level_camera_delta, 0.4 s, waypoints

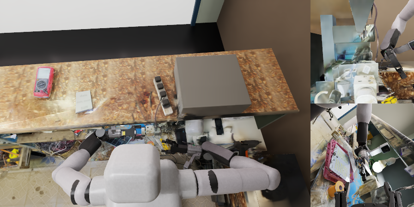R 46 1061 217, -99 8 15, 1 -85 53, 70. L -85 1113 322, 100 -3 6, 6 0 -100, 47. Camera 1218, 0 91 42, 100 0 0

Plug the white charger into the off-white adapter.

R500500500500500500501 L506499500500498500455
